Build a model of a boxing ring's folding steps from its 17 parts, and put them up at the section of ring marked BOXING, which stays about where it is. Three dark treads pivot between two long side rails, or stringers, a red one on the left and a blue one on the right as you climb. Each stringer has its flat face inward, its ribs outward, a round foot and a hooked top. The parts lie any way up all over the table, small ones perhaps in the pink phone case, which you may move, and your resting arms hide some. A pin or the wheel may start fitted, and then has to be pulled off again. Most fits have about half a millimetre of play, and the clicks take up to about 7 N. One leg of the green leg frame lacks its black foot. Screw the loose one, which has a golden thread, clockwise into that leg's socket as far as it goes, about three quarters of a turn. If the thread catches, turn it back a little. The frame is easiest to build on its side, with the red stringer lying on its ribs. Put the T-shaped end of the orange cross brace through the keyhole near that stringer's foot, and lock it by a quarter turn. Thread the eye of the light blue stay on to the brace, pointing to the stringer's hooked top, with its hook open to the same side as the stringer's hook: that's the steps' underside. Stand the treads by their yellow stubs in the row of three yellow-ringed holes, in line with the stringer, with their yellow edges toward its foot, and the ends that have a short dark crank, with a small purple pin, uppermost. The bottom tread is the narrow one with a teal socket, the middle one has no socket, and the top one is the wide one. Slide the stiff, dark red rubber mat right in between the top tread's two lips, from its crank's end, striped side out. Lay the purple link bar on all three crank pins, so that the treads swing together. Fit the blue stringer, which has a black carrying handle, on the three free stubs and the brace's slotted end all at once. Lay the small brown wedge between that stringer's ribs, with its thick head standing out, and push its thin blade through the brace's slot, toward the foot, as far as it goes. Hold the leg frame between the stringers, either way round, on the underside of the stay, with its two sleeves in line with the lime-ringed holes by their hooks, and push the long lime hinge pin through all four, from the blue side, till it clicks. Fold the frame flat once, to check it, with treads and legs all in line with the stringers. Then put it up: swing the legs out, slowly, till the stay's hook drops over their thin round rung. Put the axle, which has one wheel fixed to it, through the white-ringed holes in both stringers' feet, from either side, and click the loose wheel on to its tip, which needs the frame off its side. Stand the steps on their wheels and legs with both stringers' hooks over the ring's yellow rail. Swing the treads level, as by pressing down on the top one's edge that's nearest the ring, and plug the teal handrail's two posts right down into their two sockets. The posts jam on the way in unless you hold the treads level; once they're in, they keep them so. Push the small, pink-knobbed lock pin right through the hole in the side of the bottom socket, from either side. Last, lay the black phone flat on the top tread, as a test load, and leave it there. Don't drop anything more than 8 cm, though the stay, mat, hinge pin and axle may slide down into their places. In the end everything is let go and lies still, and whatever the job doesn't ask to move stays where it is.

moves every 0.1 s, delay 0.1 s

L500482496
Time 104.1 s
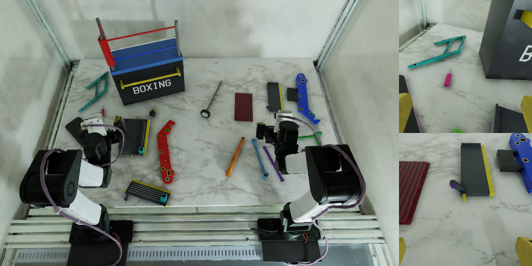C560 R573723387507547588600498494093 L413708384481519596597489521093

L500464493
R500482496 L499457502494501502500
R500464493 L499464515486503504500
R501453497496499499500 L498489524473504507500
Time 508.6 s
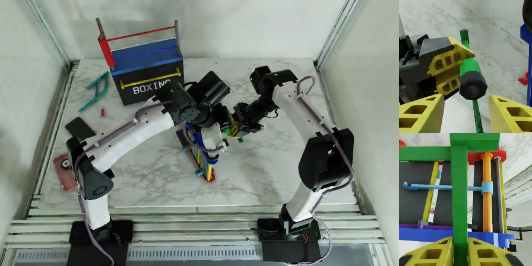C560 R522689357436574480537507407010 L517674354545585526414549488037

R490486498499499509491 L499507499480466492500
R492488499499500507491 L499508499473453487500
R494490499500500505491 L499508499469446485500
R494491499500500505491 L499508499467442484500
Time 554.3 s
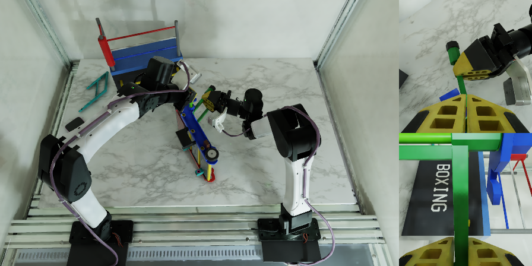C560 R503700402407501536499400501010 L497677389561561550564498424000

L492523489493500504500
L492523488493500504500
L492523489493500504500
L492522489493500504500
L493522490493500504500
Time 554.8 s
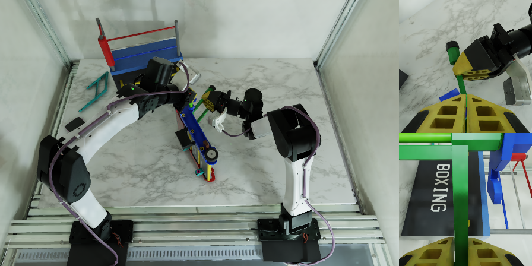C560 R502700402407501536499400500010 L497677388561561551564499424000

L494518492494500504500
L496506496497500502500
L497506496497500502500
L497506496497500502500
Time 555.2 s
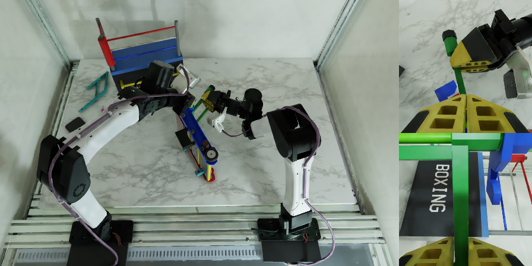C560 R502699402407501536499400499010 L496681387560563549564497424000

L498505496497500502500
L498505496497500502500
L498505496
L497505497
L497505497
L498505497
L498505496
L498505496
L498499496
L498495496
L498491496
L499492498
L500489500
L502486503
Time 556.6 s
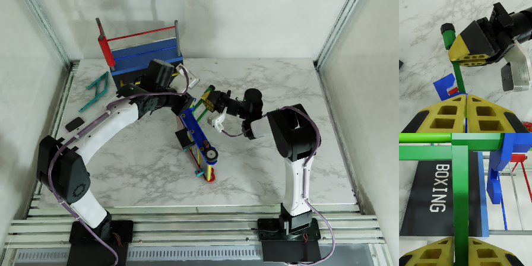C560 R502699402407501536499400499010 L495680385558567546565496424000

L503483504503500498500
L504480506504500497500
L505477508505500497500
R500501499499500500535 L506477509506500496500
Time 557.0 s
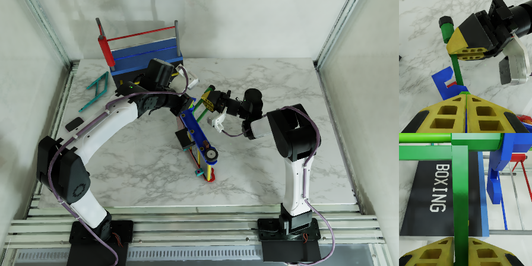C560 R502699402407501536499400499010 L494681384557569544565495424000

R500501499500500500535 L507477510507500495500
R499498500501499500525 L512470518512499492500
R499488502506499502500 L515466523514500491500
R498485503507499502500 L515464524515499490500
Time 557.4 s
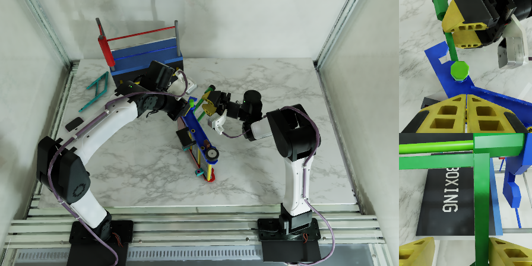C560 R503704401407505537497400507043 L491684379553576537565492424000

R498485503507499502500 L515463525515499490500
R498485502507499502500 L516463525516499490500
R498485503507499502500 L515465525515499490500
R499487502506499502500 L514471522514500491500
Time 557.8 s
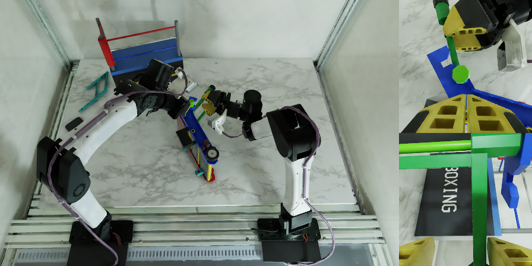C560 R503703401407505537497400506043 L491682380553575538565492424000

R499491502505500501500 L512477519512500492500
R500496500 L510482516510500494500
L508485513508500495500
L506488510506500496500
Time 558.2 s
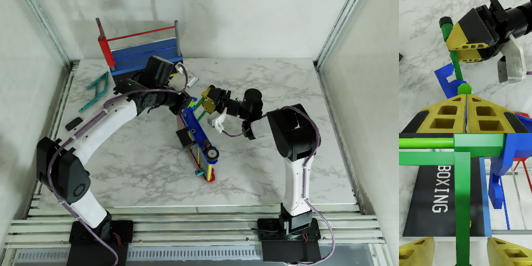C560 R502700401407501536499400501043 L493678384557570544565495424000

L504491507504500497500
L503494504503500498500
L502497502
hold
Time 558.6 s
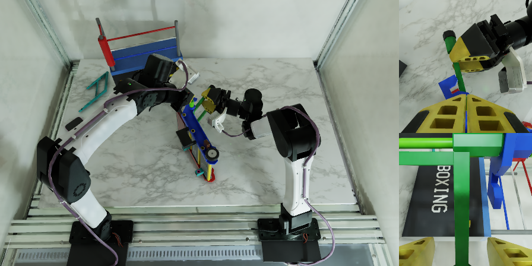C560 R502700401407501536499400501043 L495675386559566547565497424000

hold
L499502499
L499502499
L499502499
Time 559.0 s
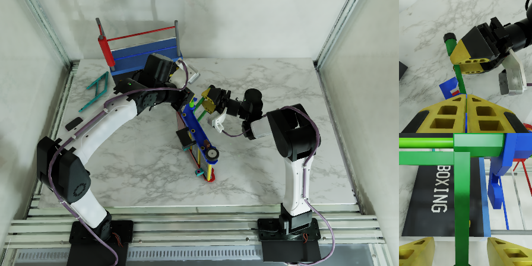C560 R502700401407501536499400500043 L495675386559565547565497424000

L499502499
L499502499
L499502499
L500502498
L500502498
R508501497 L489494496498499502540
R516501494 L478487493496498503540
R523501489 L455497485492497507540
R530496487 L433509478489495510527
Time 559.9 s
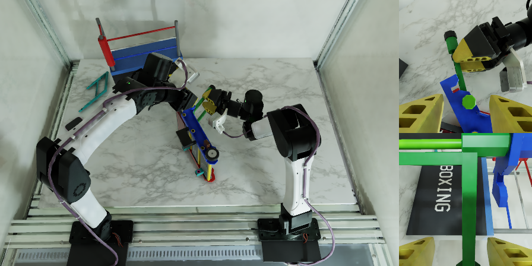C560 R503701401407502536498400501043 L494675386558567547565496424038

R527484487492500503460 L418521469487495512518
R522473487484500506460 L416529459484497512506
R513470491471501509478 L420535455483499512500
R507477494459502511500 L423537455481500512500
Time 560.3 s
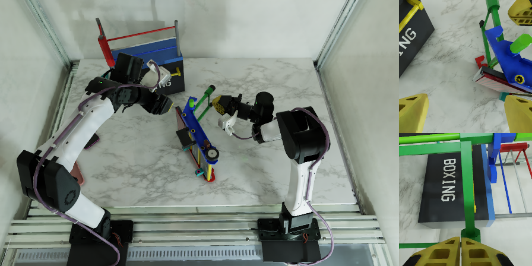C560 R512702399408504539499400508000 L471677384546575547573498432064

R503487498450504511500 L425538453481501512500
R501491503445506512500 L426536453481501511500
R499487509445509512500 L427535450481501510500
R497482512446511512500 L429533450481501510500
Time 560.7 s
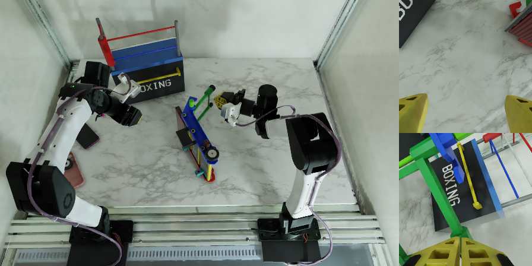C560 R514696398408509539509410543000 L444688378531587539579499438065

R496481512446513512500 L430533450481501510500
R494482511446514512500 L430533450481501510500
R492483508446515512500 L429535450480501511500
R492483507446516512500 L429537451479501511500
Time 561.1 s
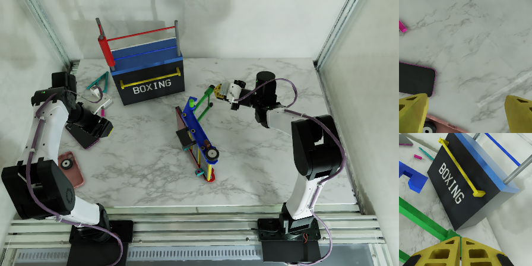C560 R513690403412520543527446580000 L415697368518594529584501445065

R492481506446518512500 L430540452477501510500
R492480504447519511500 L431540451477501509500
R491480502448520511500 L438536453478501508500
R491483500448521510500 L444532457480501507500
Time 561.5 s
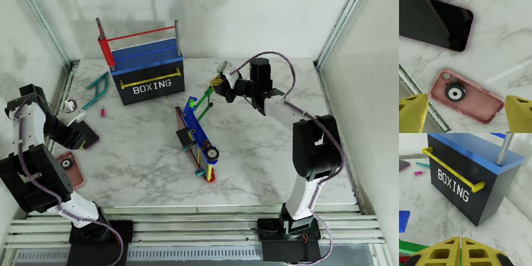C560 R509685407416532544544491589000 L389707360505599516587504450065

R491488498448523510500 L468521468485503504500
R491494497448524509500 L487511479490504502500
R491503496447525508500 L500503486493504500500
R490510496446526506500 L505502488494503499500
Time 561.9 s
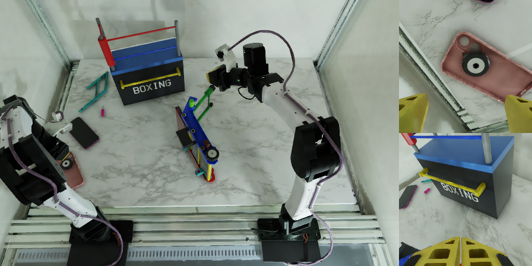C560 R506676408421542545559532574000 L376713353498600505587504451065

R490517495447528505500 L506502488495502498500
R490520493448529504500 L507502489495502498500
R490525491451529502500 L507502489495501497500
R490528491453530501500 L508502490496501497500
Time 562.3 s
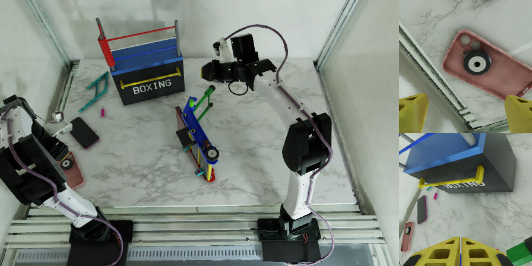C560 R501676408428557541570562537000 L376713353498600504586504449065

R488541492454530500500 L508502490496500497500
R487552493455530498500 L506502492497500497500
R490554494464524497500 L505501494497500498500
R495550495474518497500 L504501496
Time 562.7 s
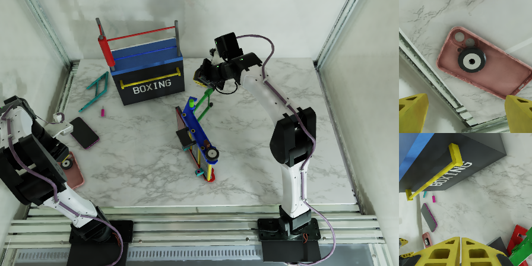C560 R495686407437571533572568492000 L377713351499600502586502449065

R500538494484512498500 L502501497
R502530496491507498500
R502530497494504499500
R502526500498503500500
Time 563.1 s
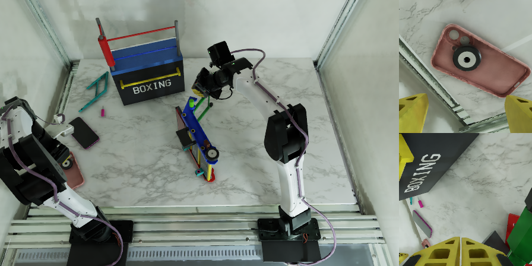C560 R495697406442577527572564473000 L378714350500600500586500449065

R511518498
R523516491497502499500
R529504485
R531487486503501501500
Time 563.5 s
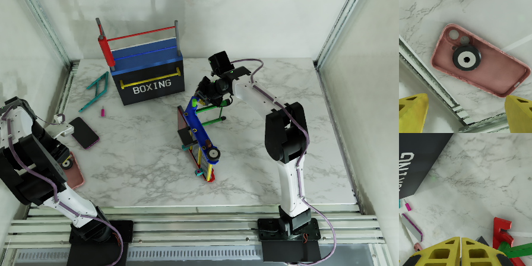C560 R499707404444579524573561468000 L378714350500600500586500449065

R527484480504500502500
R523483479504499503500
R518484477504498503500
R515485476504498503500
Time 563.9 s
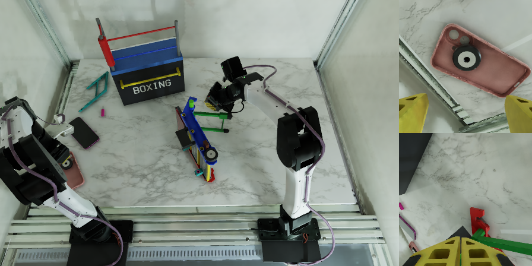C560 R508707397446581525573559465000 L378714350500600500586500449065

R510486472505498503500
R507485470505498504500
R502485470505499504500
R498485471504499504500
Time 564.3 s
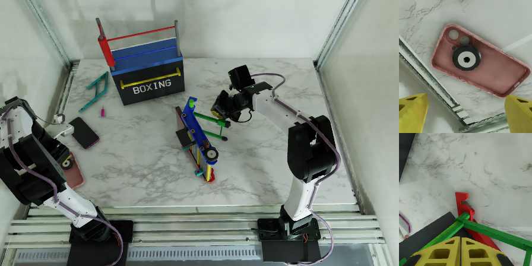C560 R513707388446581525573559465000 L378714350500600500586500449065

R493486471504500503500
R489488470503500503500
R488488473503501502500
R489488478503502502500
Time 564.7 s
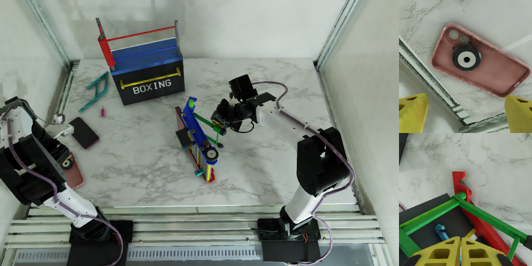C560 R512705377444579525573561468000 L378714350500600500586500449065

R489489484503503502500
R490491487502503502500
R491492490502503501500
R492492491502503501500
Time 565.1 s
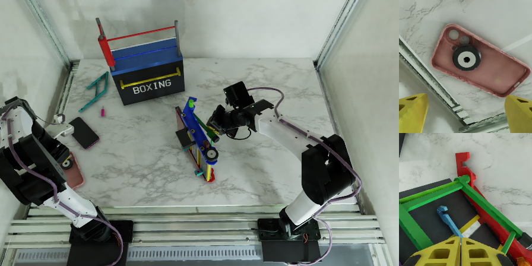C560 R508704371444579525572562468000 L378714350500600500586500449065

R493492492502503501500
R493492492502503502500
R496492495502503502500
R498493497503503501500
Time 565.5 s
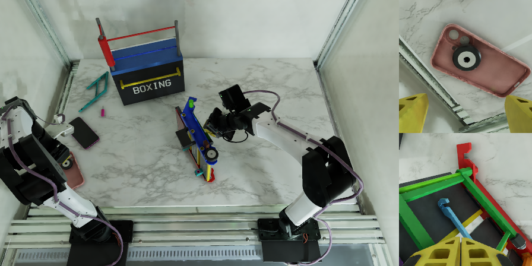C560 R505704369444579525572561467000 L378714350500600500586500449065

R499492499503502501500
R500492499503502501500
R500492499503502502500
R500492499503501502500
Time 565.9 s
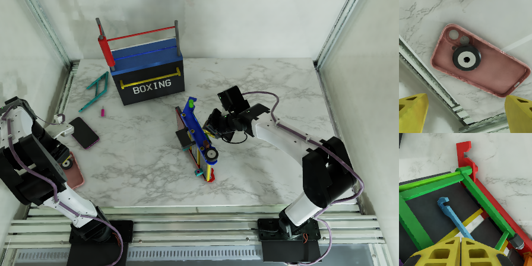C560 R505704368445579526572561467000 L378714350500600500586500449065

R499492500
R499495501
hold
hold
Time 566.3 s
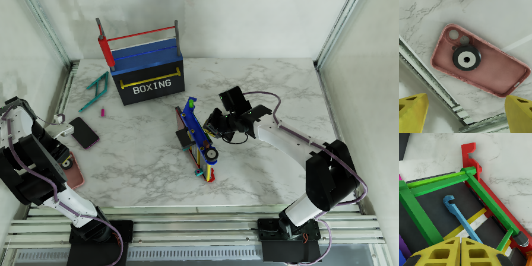C560 R505702368444578528571563468000 L378714350500600500586500449065

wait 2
R505498502 L500507501
R509497504 L500513501
R513494506 L500519501
R516493507 L498520503
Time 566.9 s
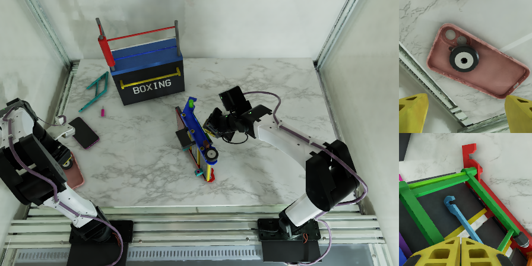C560 R505702369444577529570563468000 L378716349501600499586499449065

R518492507 L496521505
R517491504 L495521506
R511491500498497500500 L495519506
R505491498498497500500 L495516506
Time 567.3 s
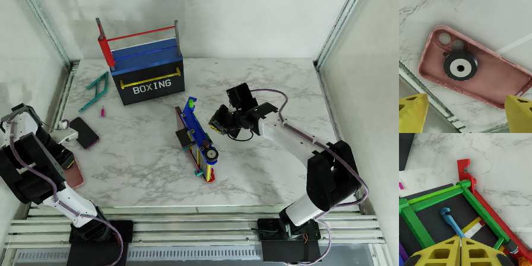C560 R511702372445578531570563466000 L379721349501600499586498449065

R501490497499496501500 L495514506
R500490498499496501500 L496514505
R500490498499497501500 L497514504
R500491498499497501500 L497514503
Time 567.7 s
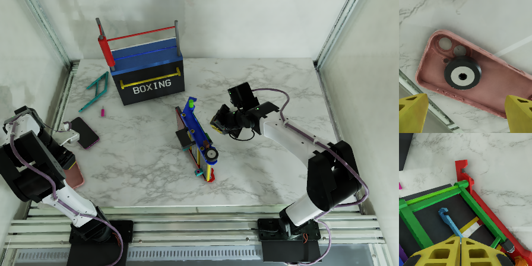C560 R511701372445578530571563466000 L378725349501600500586499449065

R501493499 L497514504
R501497498 L497513504
R501499498 L497513504
L497513503
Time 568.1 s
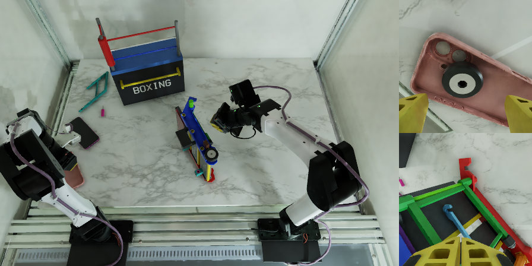C560 R511700372444578529571563468000 L378728349501600500586499449065

L497513503
L497513503
R500499502 L497512503
L497512503
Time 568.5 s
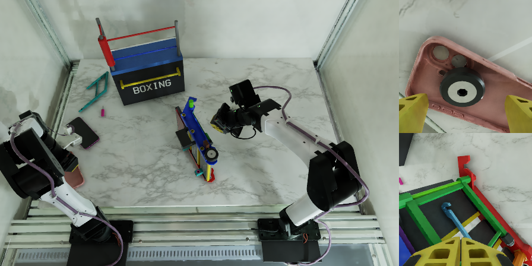C560 R511700371444578528571563468000 L378731350501600500586499449065

L497513503
L497513503
L497510502
L497507502
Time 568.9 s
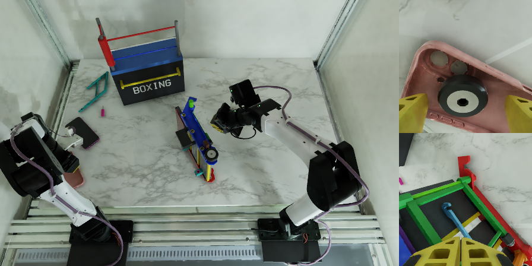C560 R511700371444578528571563468000 L378733350501600500586499449065

L497505502
L498505502
L498505501
L499504500
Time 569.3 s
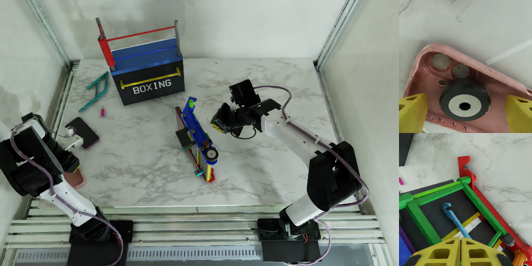C560 R512700371444578528571563467000 L378734350500600500586500449065

L499502500
hold
hold
L499501500501500500460
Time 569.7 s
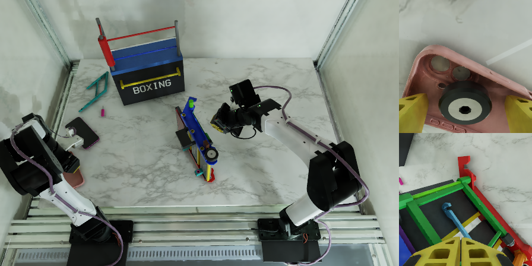C560 R512700371444578528571563467000 L378735350500600500586500449065

L499500500501500500460
L501500499500500500460
L502501499500500499460
L502500499500500499460
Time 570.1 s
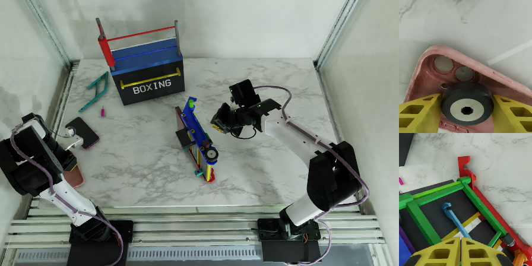C560 R512700371444578528571563467000 L377735351499600501586501449041

L502500499500500499460
L502500499
L502500499
L502500499
L502500499
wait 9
L501489499
L502477499
R526506501503495496500 L508459499499502499490
R553512502506490492500 L512441502500504499490
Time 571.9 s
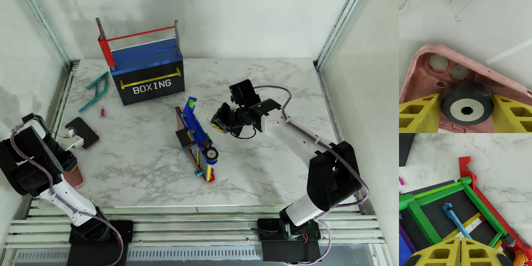C560 R511699371444578528571563468000 L378735350500600500586500449041

R574517495508485489540 L533441510501512498490
R580526479506479487540 L556451513500520496490
R574531460505474488540 L578465504496526492490
R569532452504471489540 L582471497494527491490
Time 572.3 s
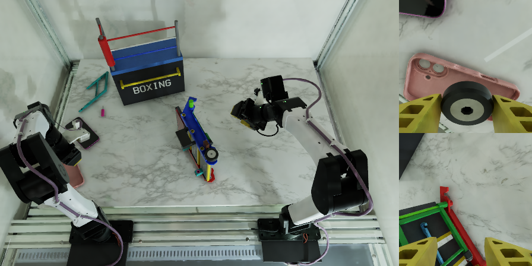C560 R536700378449578537578560480043 L390722351504600497577495436041

R563529442507469492540 L578470490495526493490
R557525438509468494527 L577469485495526494490
R547521432513468496511 L575469478495527495490
R536517430516468498500 L572469472494526496490
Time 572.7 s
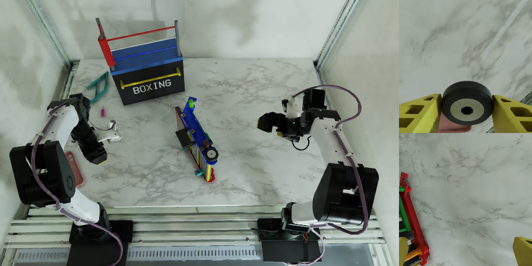C560 R563705368453579539586551502090 L417716349509599488550485414041

R512513444510473502500 L566468469495525498490
R491509461504479504500 L562466468496525500490
R476507474499484507500 L557464469499524501490
R477507478496489508500 L554462471501523501490
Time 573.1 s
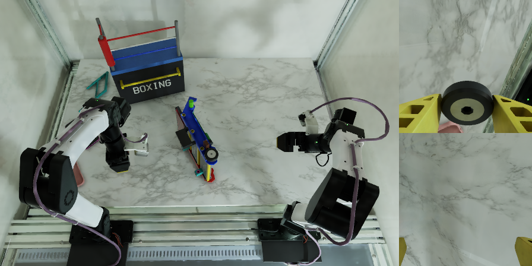C560 R576707358452577542588542523092 L437712339505597478520477405041

R478508478493493509500 L551462470503522502490
R479508478492495509500 L549463470504521502490
R482508481492497508500 L550464470506520502490
R488504486494498506500 L549466471507519502490
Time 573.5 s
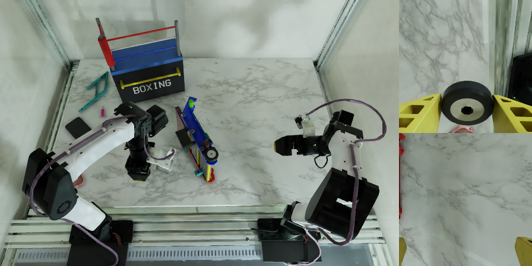C560 R572708355446575539584544530092 L458703327496598479484478404041

R494501492496499504500 L555469473509518502490
R497500496498500502500 L559474474511516502490
L565480478513512500490
L568484481514509498490
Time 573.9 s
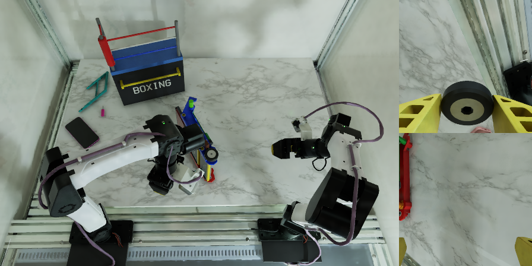C560 R570708353443574535582549530092 L478697315492599486458484411041

L572493488514503496490
L576500493514499495490
L577513504512493494490
L580522512511489492490
